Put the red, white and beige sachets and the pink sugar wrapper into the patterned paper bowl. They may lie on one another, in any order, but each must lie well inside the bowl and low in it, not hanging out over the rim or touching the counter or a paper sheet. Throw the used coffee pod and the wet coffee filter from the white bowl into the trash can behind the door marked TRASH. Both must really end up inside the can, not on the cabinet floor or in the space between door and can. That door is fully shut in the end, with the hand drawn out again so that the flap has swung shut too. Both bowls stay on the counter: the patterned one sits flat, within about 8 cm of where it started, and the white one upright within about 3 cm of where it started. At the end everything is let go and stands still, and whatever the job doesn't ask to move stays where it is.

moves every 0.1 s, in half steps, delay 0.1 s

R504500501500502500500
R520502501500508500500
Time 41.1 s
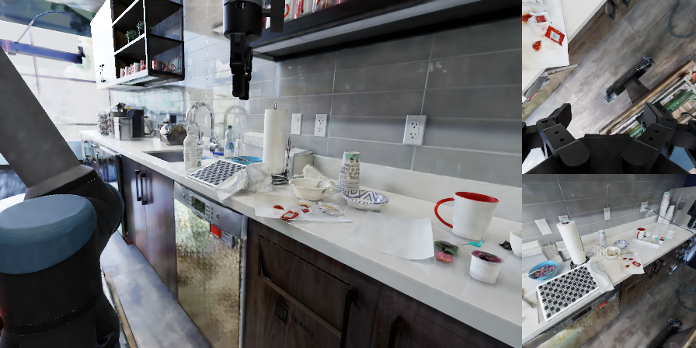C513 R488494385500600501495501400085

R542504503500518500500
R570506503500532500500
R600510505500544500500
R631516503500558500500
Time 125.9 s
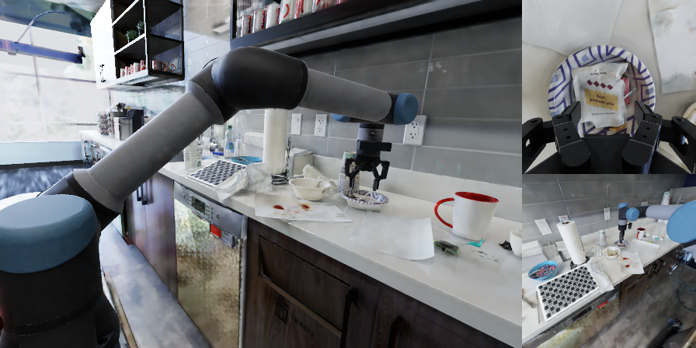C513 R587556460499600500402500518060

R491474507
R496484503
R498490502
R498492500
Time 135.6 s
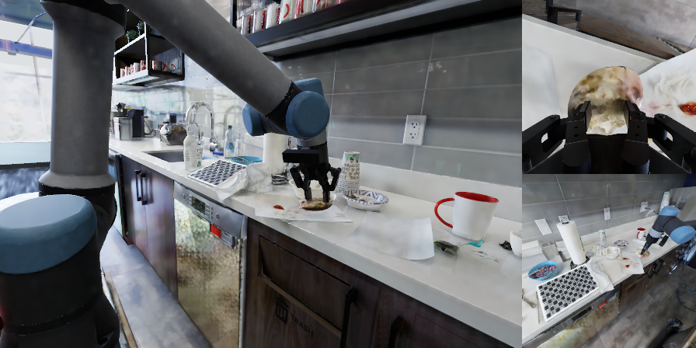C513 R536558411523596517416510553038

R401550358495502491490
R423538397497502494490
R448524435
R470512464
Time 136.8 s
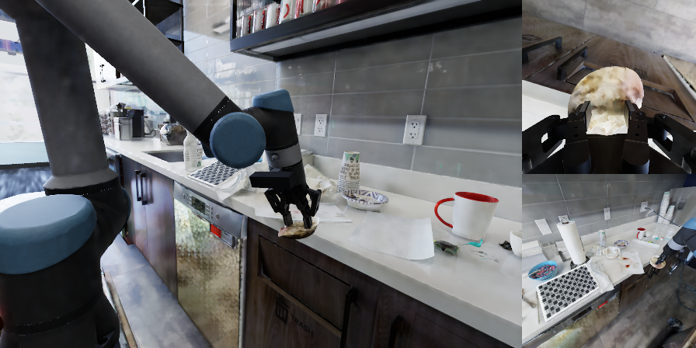C513 R523564393527595515417515554038

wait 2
R498512498500500498490
R496524498502500496490
R495536495503500494490
R493544495503500494490
R493548495503500492490
R491550493503500492490
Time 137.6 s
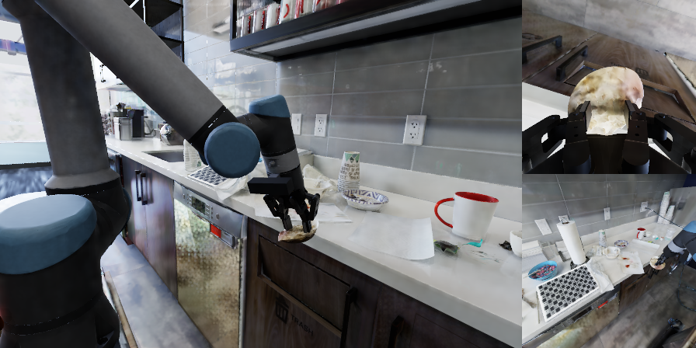C513 R523569392530594516418517555038

R491552493503500492490
R491550493505500495490
R493550495505500495490
R496550498505500495490
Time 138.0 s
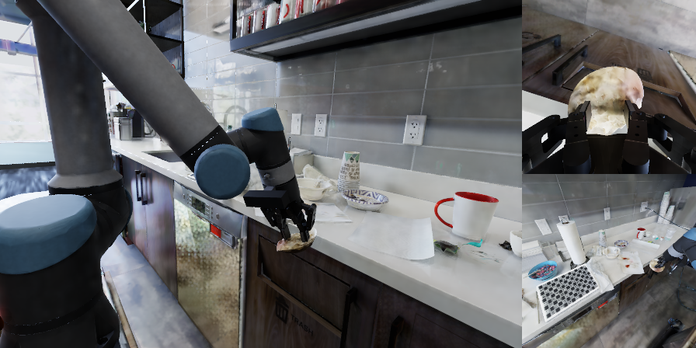C513 R522574391533593518418518555038

R498552500503500494490
R498552500503500494490
R500552500503500494490
R500552502503500494490
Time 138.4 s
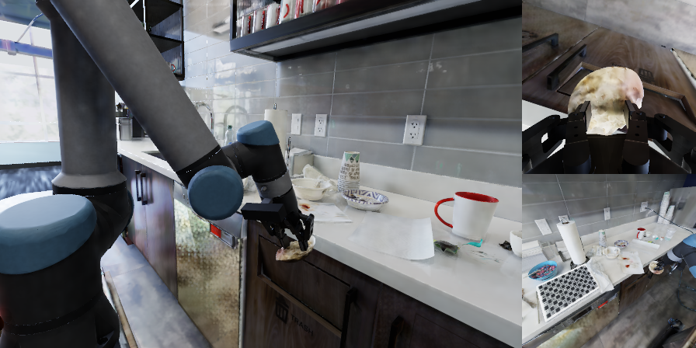C513 R522579391535592519419520555038

R500554502505500495490
R500552502505500495490
R500552502503500494490
R502550502
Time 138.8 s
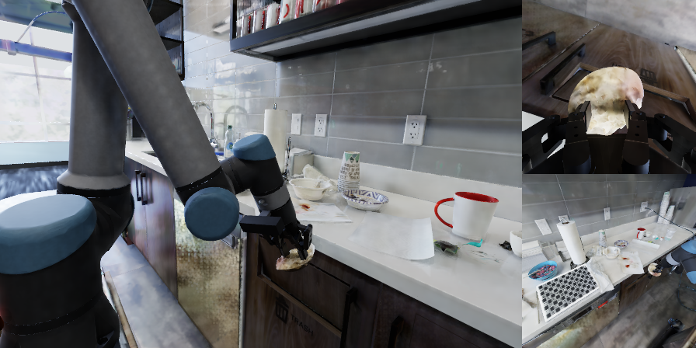C513 R522585392538590521419521555038

R502550502503500494490
R503552504
R503552504503500494490
R503552504
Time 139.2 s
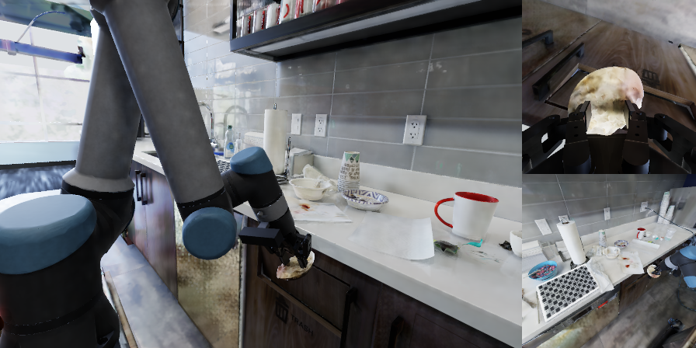C513 R523591392540589522420523556038

R503552504504500497490
R503550504504500497490
R503550506
R503550506502500496490
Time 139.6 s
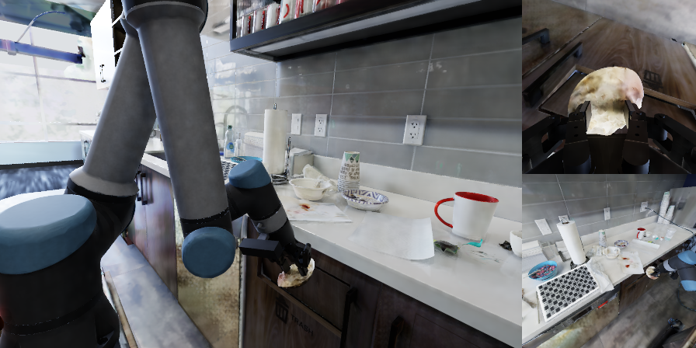C513 R524596392542588523420523556038

R505552507502500496490
R505552507503500494490
R507552507
R507552507503500494490
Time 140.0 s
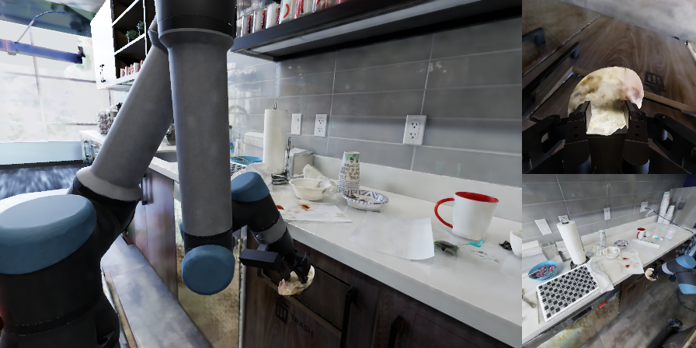C513 R524602393544587524421524556038

R509552509
R509550509502500496490
R511548511505500495490
R514546514505500491490
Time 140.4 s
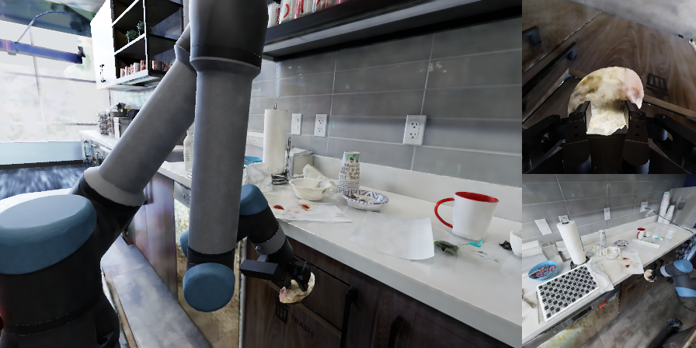C513 R526609394546585525421526556038

R516546516507500489490
R520544517507500489490
R520544519507500489490
R520544519507500489490
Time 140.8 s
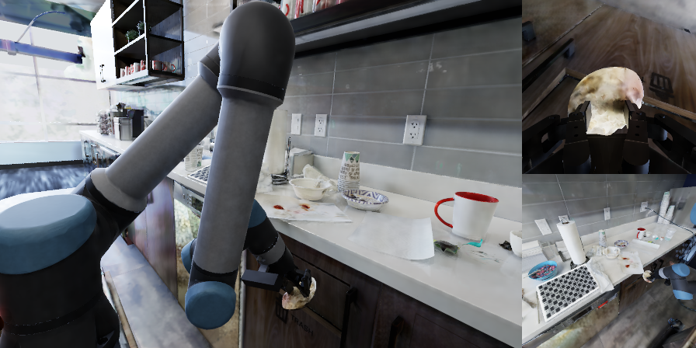C513 R528613396550582527423528557038

R520544519508500487490
R518542516506500489490
R523534521508500485490
R527526524510500483490
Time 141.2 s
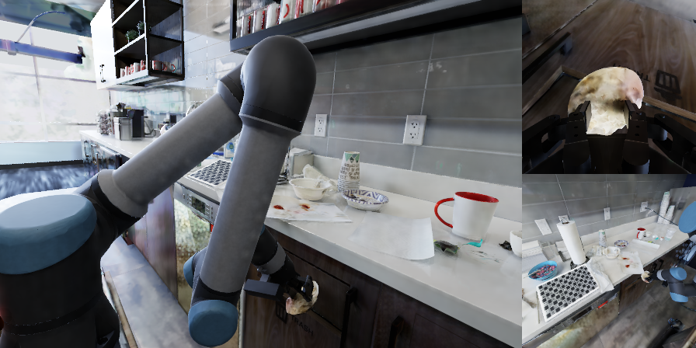C513 R530618398554579530424530558038

R533520528511500481490
R534514531513500479490
R536512531513500479490
R536512531513500477490
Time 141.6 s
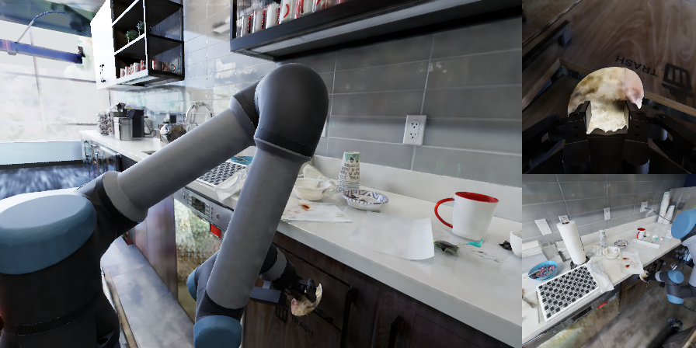C513 R535620401561572534427534560038

R536510533513500477490
R536510531513500477490
R536512531511500479490
R538514531511500481490
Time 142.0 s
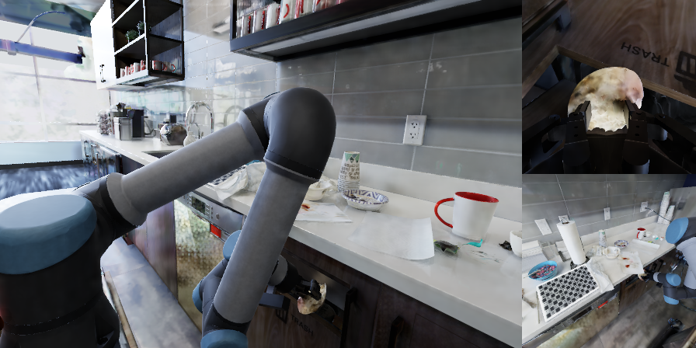C513 R539621405567564537431537561038

R539516529510500483490
R539516529508500485490
R539516529508500485490
R539518529508500485490
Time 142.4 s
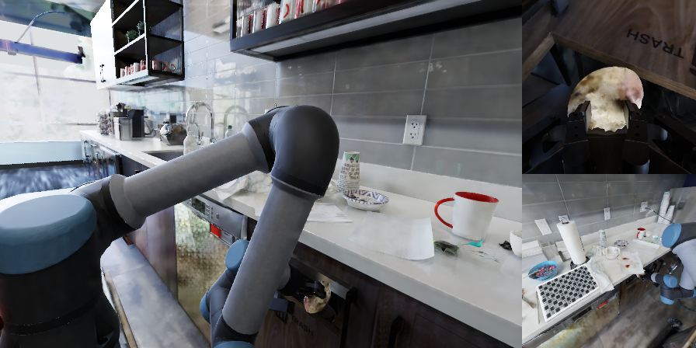C513 R544623408571558539433540563038

R541518529508500485490
R537516527508500487490
R535518527507500489490
R535520527505500491490
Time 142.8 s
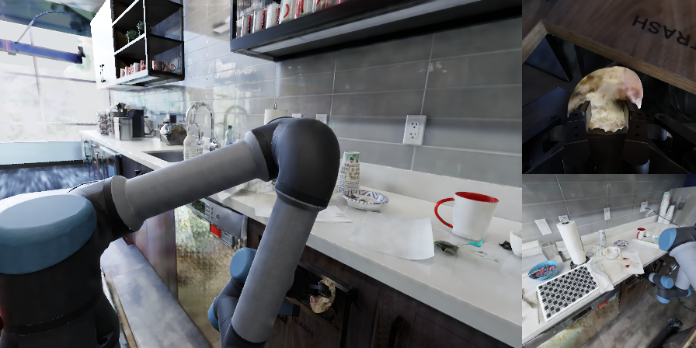C513 R548624411574554541435541564038

R535522525505500493490
R535524525505500495490
R537526525503500494490
R537526527
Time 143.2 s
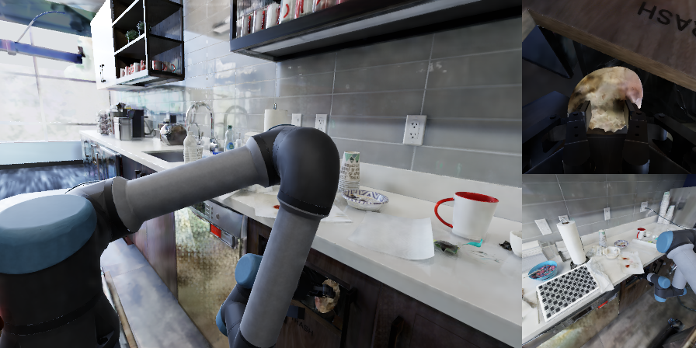C513 R552627413576550541436542565038

R535528527502500496490
R535526525
R526522519
R524520517502500498490
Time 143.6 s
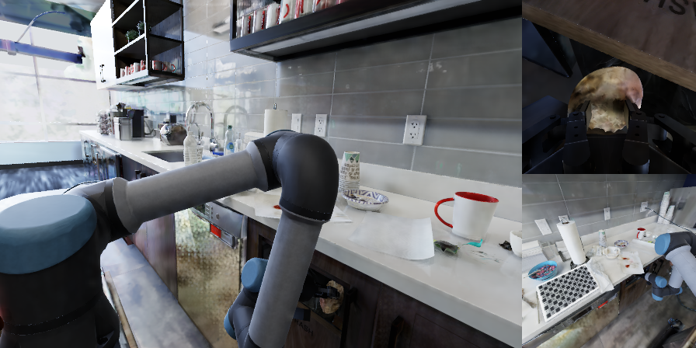C513 R557630416577549542437542565038

R522520517
R524518517
R524518517
R522518515
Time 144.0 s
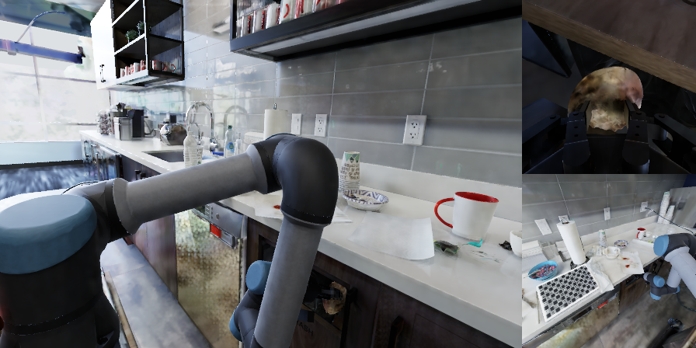C513 R559631418577548542437542565038

R520516515500500498490
R519516512
R517514512
R515514512
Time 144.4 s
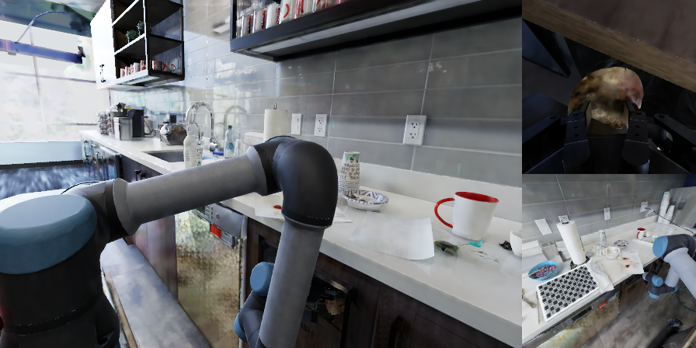C513 R562633419577548542438543565038

R513514510
R511512509
R511512509
R509510509
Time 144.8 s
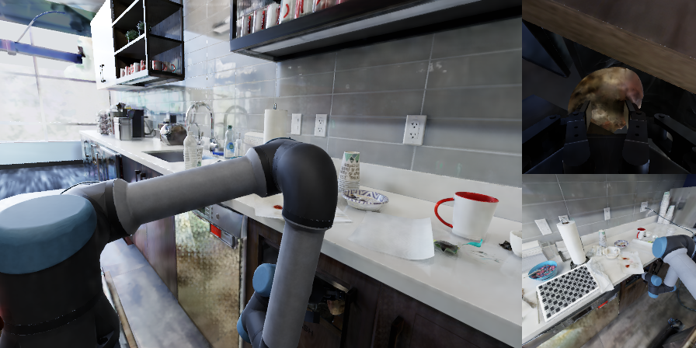C513 R563634420577547542438543565038

R509510509
R507510507
R507510507
R507510507
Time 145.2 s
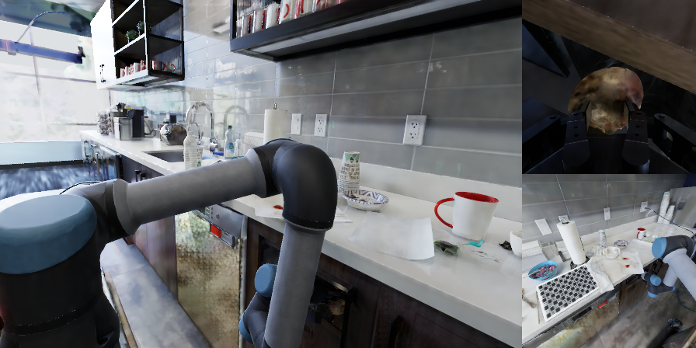C513 R564635421577547542438543565038

R505508507
R505508507
R505508507
R505508507
